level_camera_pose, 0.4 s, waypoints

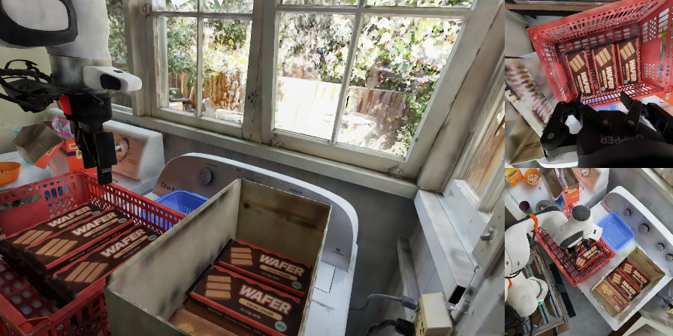R -285 236 450, 0 100 -1, -73 1 69, 88. Camera 482, 4 38 92, 99 -11 0
R429559362500600499427501569088

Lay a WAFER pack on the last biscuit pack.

R417582367500600500413500550088
